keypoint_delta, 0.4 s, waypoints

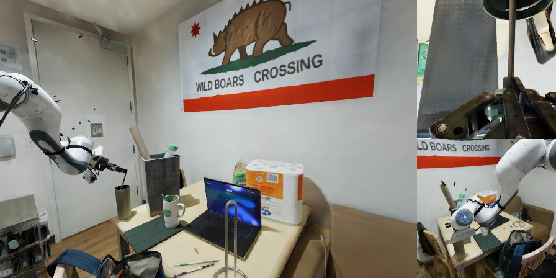R -509 296 969, 59 51 62, -73 1 68, 7. Camera 582, 0 12 99, 100 2 0

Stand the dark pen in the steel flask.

R495563498500493503510492495
